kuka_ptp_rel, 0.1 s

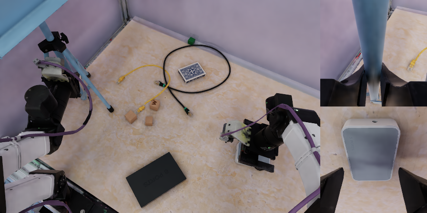R joints 21 128 106 -67 -7 -83, 413 -161 41, -4 13 -99, 97 24 0, 86. L joints 28 67 13 51 3 0, 315 468 152, 90 44 -6, 44 -90 0, 18. Camera 65 -2 762, 41 24 -88, 50 -86 0

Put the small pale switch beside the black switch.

R: PTP_REL {A1 0.13, A2 0.10, A3 -0.42, A4 0.52, A5 0.00, A6 0.15}
R: GRIP(87.6)
L: GRIP(0.0)
